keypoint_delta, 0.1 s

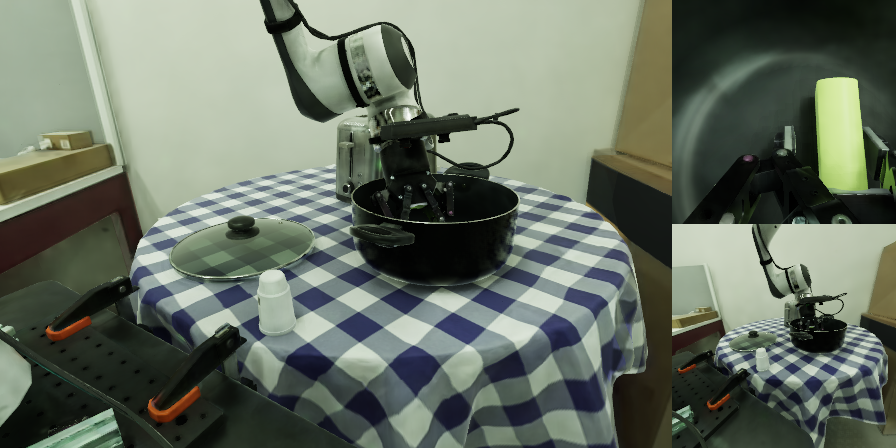R 126 261 553, 16 83 -53, -96 0 -29, 51. Camera 288, -2 37 93, 100 5 0

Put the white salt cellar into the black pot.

R499500499495500499504499501
